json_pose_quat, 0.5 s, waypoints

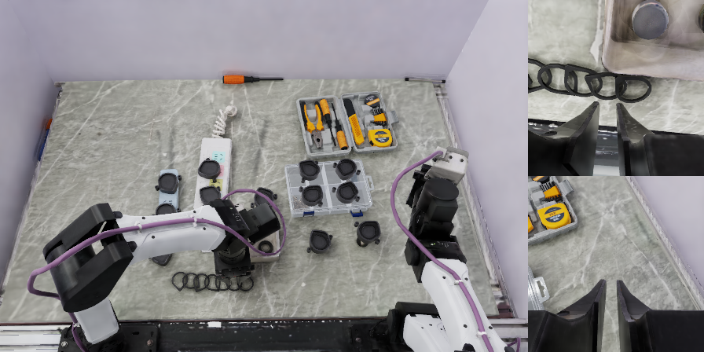R 305 -380 165, 88 -37 -28, -37 -93 7, 11. L 135 46 39, 11 3 -99, 12 -99 -2, 16. Camera -160 -4 976, 51 -2 -86, -1 -100 1
{"right": {"position": [0.305, -0.380, 0.165], "rotation": [0.139, 0.790, -0.131, 0.582], "gripper": 0.011}, "left": {"position": [0.135, 0.046, 0.039], "rotation": [0.013, -0.997, -0.061, -0.055], "gripper": 0.016}}

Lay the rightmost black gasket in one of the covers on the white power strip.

{"right": {"position": [0.304, -0.380, 0.164], "rotation": [0.138, 0.792, -0.132, 0.580], "gripper": 0.010}, "left": {"position": [0.136, 0.040, 0.023], "rotation": [0.013, -0.996, -0.061, -0.057]}}
